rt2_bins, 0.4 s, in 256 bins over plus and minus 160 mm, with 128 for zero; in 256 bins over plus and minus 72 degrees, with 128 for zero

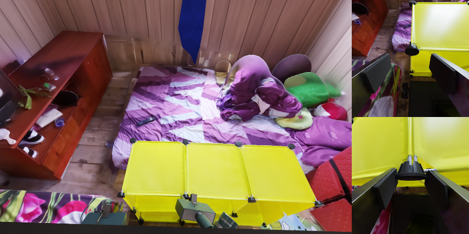R 345 -60 -3, 61 28 -74, -3 -93 -37, 39. L 292 266 57, 75 1 -66, 2 -100 0, 59. Base. Camera 108 -1 887, 66 0 -75, 2 -100 2

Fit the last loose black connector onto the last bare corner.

0 130 128 129 128 128 128 82 128 128 128 128 128 128 66 128 128 128
